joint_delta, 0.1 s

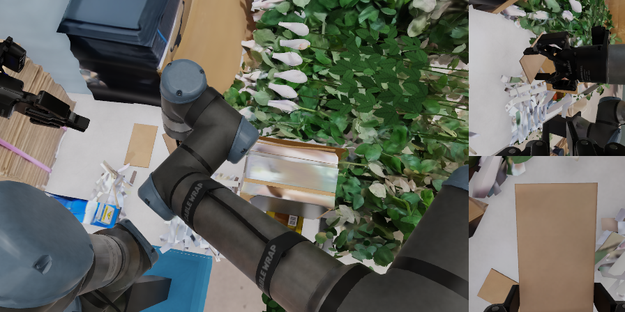R joints -30 -110 -102 -49 95 116, 406 172 115, 0 18 -98, -83 -55 -10, 74. L joints -36 -85 -108 -127 61 67, 351 335 283, 0 -82 -57, 0 -57 82, 20. Camera 127 -17 899, 32 6 -95, 17 -98 0

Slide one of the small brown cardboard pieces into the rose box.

R518588440473500200489 L421530376582417463501
